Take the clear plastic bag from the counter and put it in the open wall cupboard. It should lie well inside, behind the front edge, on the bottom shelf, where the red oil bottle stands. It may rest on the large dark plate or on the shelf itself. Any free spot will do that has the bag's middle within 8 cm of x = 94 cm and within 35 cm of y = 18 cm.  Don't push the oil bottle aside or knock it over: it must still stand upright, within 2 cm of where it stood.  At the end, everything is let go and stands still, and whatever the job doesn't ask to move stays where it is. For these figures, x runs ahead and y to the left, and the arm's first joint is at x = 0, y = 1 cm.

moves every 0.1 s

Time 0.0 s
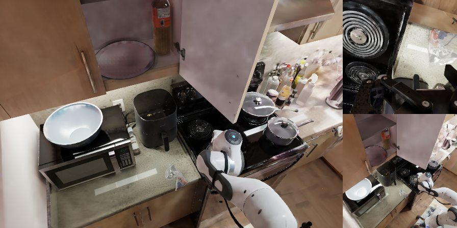C547 R551755401487595529420507441088e568660268

R493508498500499500500
R487517496499497500500
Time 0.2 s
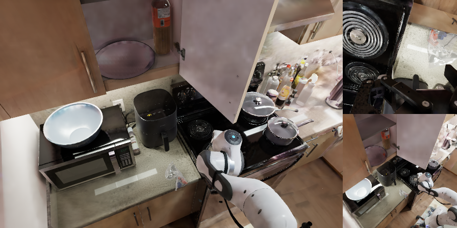C547 R550756401487595528420507440088e568660269

R476530493499495500500
R468539493500493501500
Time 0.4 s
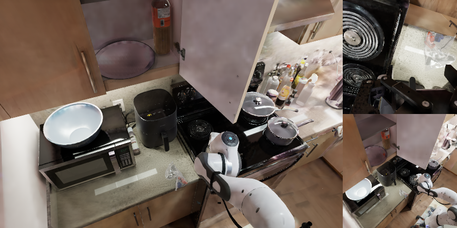C547 R547760399487595527422506438088e568660270

R458548493500491501500
R452553492499489501500
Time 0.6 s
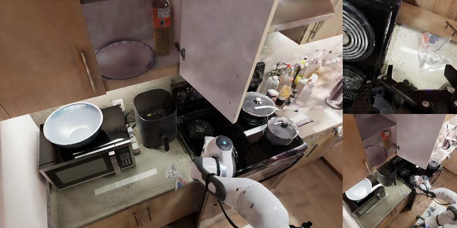C547 R542765398485596526423505436088e568659272

R450553494499488501500
R449552496498488501500
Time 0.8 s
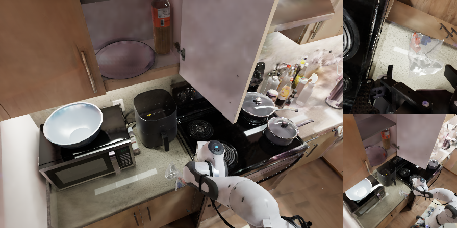C547 R534773396483596523427504431088e566658278

R454546500499489501500
R458542504499490501500
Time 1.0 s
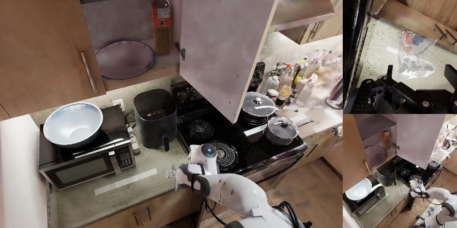C547 R525780394481596520431502427088e563658284

R466535507499491500500
R472529510500492500500
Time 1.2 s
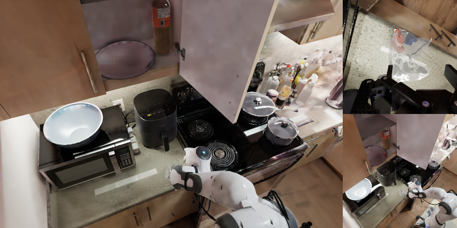C547 R517788393478596517436499424088e558658291

R479522513501494500500
R485517515501496500500
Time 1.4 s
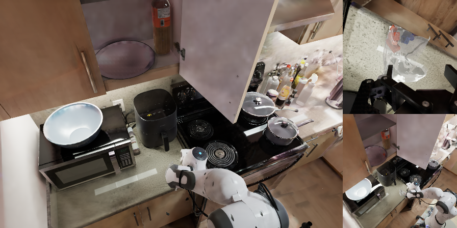C547 R513791393478596516438498422088e554658295

R492510514501497499500
R498505513
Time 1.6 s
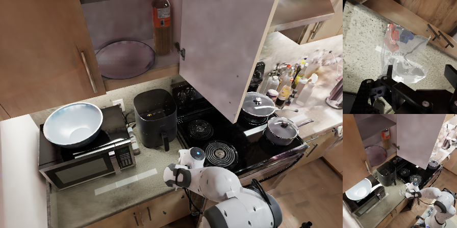C547 R512793394478596515439498421088e551659297

R501500511
R501498509
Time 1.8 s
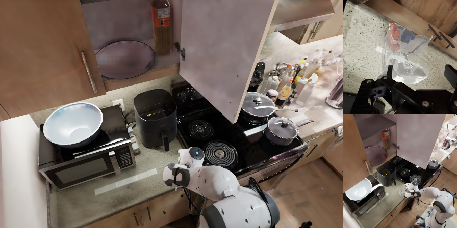C547 R512794395479597515439499421088e550659298

R501497508
R501497507
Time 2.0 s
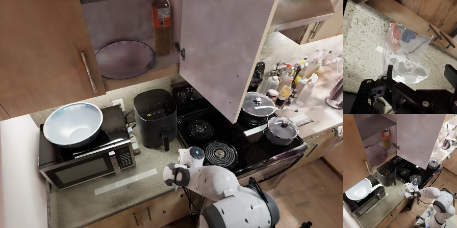C547 R512794395478596515439499421088e550659298

R501498506
R500499504
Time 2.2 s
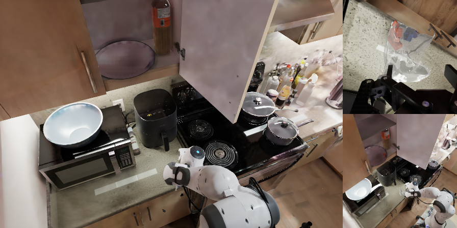C547 R512793396478596516439499420088e550659298

R500501502
hold
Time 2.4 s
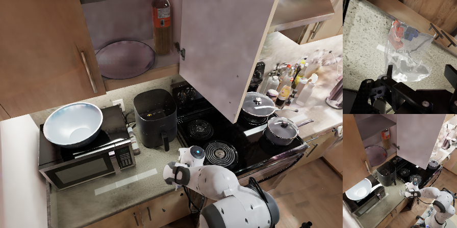C547 R512793397478596516439500420088e550659298

hold
hold
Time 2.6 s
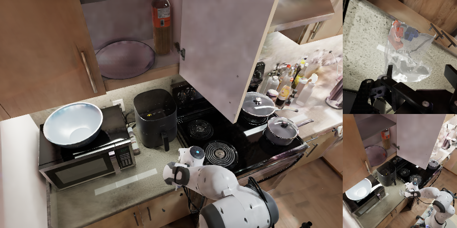C547 R512793397478596516440500420088e550659299

hold
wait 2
R499507501501499501500
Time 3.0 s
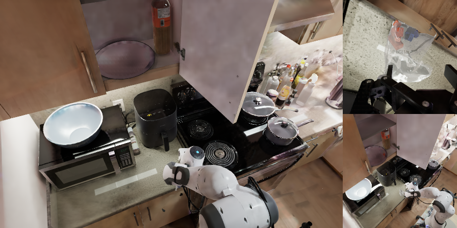C547 R512793397478596516439500420088e550659299

R497515502
R496524504500498500500
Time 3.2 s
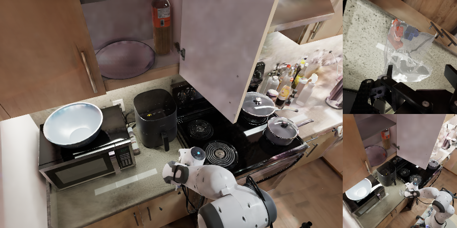C547 R512794397476596517440499420088e549659299

R495531505
R495531507
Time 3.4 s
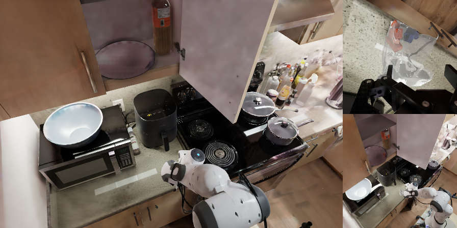C547 R511799397476596516440499420088e544661303

R494530508
R494525507
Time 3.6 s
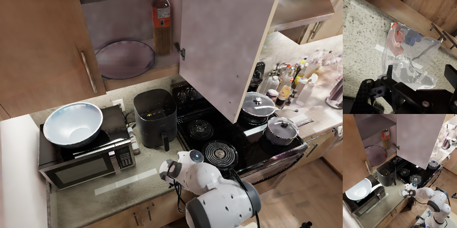C547 R511803398476596516440499420088e540662306

R494520506
R495513505501499499460
